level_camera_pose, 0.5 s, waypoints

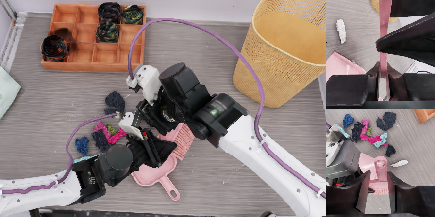R -10 655 268, -58 73 37, 54 1 84, 37. L 30 723 216, 70 27 66, 60 -72 -35, 10. Camera 863, 1 92 40, 100 -2 0
R497664317442573537554501584037 L508681304570527566560428465010

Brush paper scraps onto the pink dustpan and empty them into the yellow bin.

R501661315441572537554500584036 L507684302573531562561431462000
